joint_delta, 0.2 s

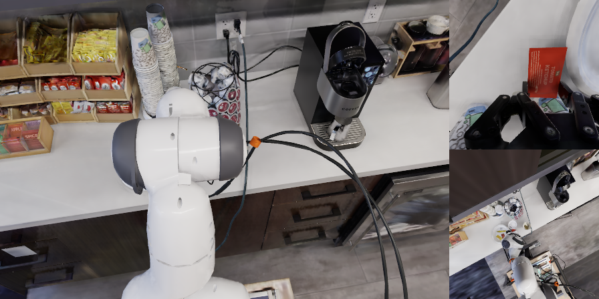R joints -10 19 7 -137 -45 165 82, 530 -8 47, 20 -15 -97, 68 73 2, 47. Camera -147 -64 1078, 58 -6 -81, -12 -99 -1

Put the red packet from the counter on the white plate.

R487473516480522479476461
